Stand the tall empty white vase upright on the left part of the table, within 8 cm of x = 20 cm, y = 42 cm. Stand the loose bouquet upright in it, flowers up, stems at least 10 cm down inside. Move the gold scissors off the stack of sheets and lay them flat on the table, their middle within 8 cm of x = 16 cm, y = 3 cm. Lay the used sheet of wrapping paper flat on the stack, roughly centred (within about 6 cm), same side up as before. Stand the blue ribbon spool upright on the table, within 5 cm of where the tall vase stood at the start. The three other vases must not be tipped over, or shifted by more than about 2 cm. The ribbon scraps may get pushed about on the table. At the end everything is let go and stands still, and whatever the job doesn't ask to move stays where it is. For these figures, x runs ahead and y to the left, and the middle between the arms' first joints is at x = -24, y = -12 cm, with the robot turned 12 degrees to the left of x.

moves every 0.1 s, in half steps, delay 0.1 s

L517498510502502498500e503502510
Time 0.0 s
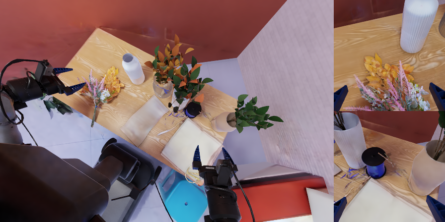C578 R546647248506559581600499493102e502592138 L388651332557559557571499430102e339640237

L563490532505504491500e507508535
L618480553511510485500e516512565
L658472553514516483500e524512582
L667470540515518485500e526506586
L647472522515518490500e523502574
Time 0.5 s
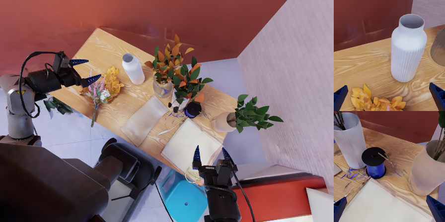C578 R546647248506559581600499493102e502592138 L413647343566548558567497425102e342642249

L597480509512512495500e517500549
L542492500504506498500e508500519
L508500499
hold
hold
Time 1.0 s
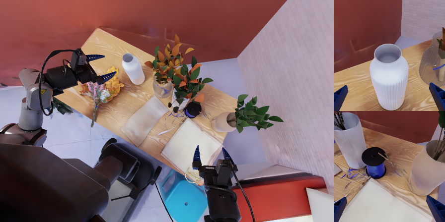C578 R546647248506559581600499493102e502592138 L430644344572542555561499421102e346643258

hold
L507506505500500500486
L515510511500500502486
L521512514500500502492
L523510514
L524512516e506498518
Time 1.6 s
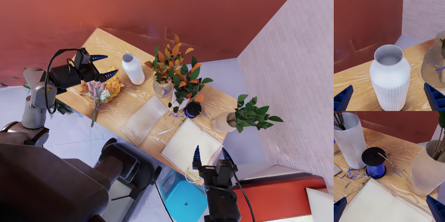C578 R546647248506559581600499493102e502592138 L432646347571543556561500421089e348643260

L524512516e502496520
L517510510
L519510510
L521510514
L524512516
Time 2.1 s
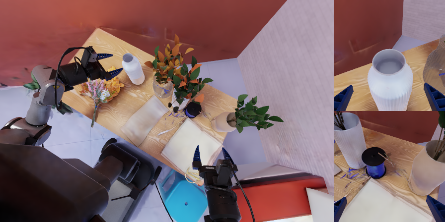C578 R546647248506559581600499493102e502592138 L437649351571543556561500421089e350642264

L524512516
L523512514
L517508508e499496514
L517508508e498494516
L519512512
